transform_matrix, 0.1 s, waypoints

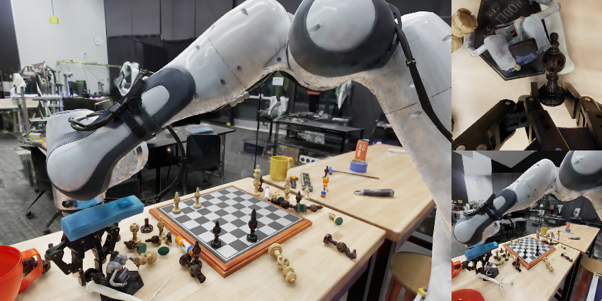R 545 363 17, -8 -2 -100, -16 99 0, 28. Camera 28 472 416, 71 -66 -24, -67 -74 5
matrix: -0.984 -0.157 -0.080 0.545 -0.156 0.988 -0.018 0.363 0.082 -0.005 -0.997 0.017; gripper: 0.028

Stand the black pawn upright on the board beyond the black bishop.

matrix: -0.984 -0.158 -0.080 0.546 -0.157 0.988 -0.015 0.364 0.082 -0.002 -0.997 0.017; gripper: 0.000
